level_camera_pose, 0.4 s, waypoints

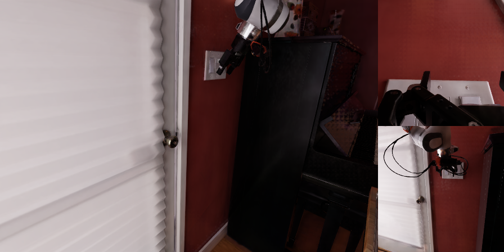R 151 59 912, -41 87 29, -60 -2 -80, 88. Camera 410, 1 31 95, 100 -3 0
R538515478459587529440498420088

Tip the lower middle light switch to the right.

R533514478460587529442500418087
